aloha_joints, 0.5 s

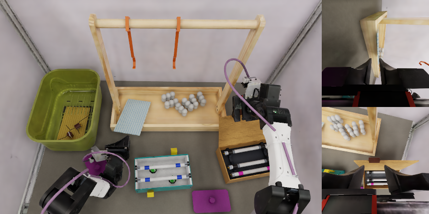R joints -7 103 104 -51 -11 -14, 458 -336 235, 64 12 -76, 18 -98 0, 67. L joints -29 106 27 59 -31 -97, 398 150 71, 95 6 -31, 31 -4 95, 26. Camera 4 -2 1050, 50 0 -86, 1 -100 1
[-0.509, 1.844, 0.470, 1.024, -0.548, -1.700, 0.30, -0.116, 1.794, 1.821, -0.892, -0.190, -0.239, 0.77]

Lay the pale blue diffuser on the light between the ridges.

[-0.521, 1.886, 0.508, 1.068, -0.592, -1.728, 0.30, -0.114, 1.790, 1.815, -0.895, -0.184, -0.238, 0.78]
